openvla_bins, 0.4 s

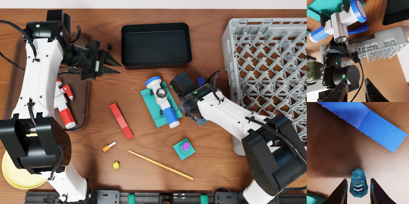R 151 35 904, 16 14 98, 75 62 -22, 22. L -107 -98 743, 75 16 64, 9 -99 14, 16. Camera 898, 0 -34 -94

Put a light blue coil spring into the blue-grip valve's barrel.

129 128 128 128 128 128 14 128 128 128 128 128 128 45
